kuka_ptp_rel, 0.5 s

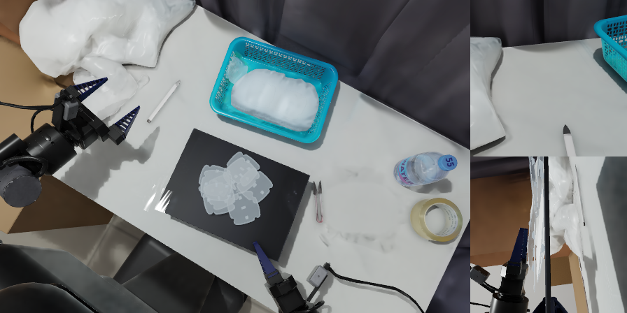R joints 18 -25 3 -83 -125 73 -119, 216 -125 101, 51 86 -8, -11 -2 -99, 2. L joints 37 41 -7 -119 64 -10 121, 321 320 144, 96 -12 -26, -12 -99 2, 102. Camera 260 -54 919, 11 10 -99, 56 -83 -2

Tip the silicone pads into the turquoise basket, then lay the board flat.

R: PTP_REL {A1 -10.39, A2 -2.31, A3 0.55, A4 7.83, A5 -0.37, A6 2.19, A7 3.03}
R: GRIP(0.0)
L: GRIP(103.4)
